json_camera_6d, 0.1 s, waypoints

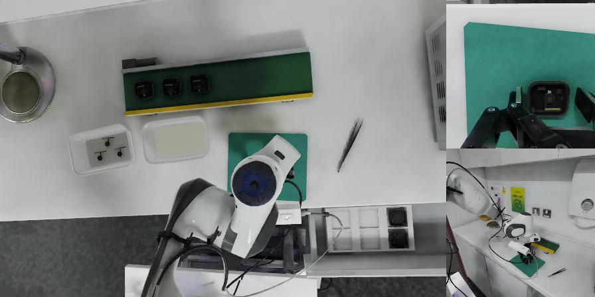R 106 59 890, 17 1 98, -98 7 17, 65. Camera 917, -17 1 -99
{"arm": {"position": [0.106, 0.059, 0.890], "rotation": [0.065, 0.998, -0.023, -0.983, 0.068, 0.171], "gripper": 0.065}}

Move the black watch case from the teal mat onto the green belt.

{"arm": {"position": [0.106, 0.053, 0.895], "rotation": [0.066, 0.998, -0.002, -0.984, 0.065, 0.167], "gripper": 0.064}}
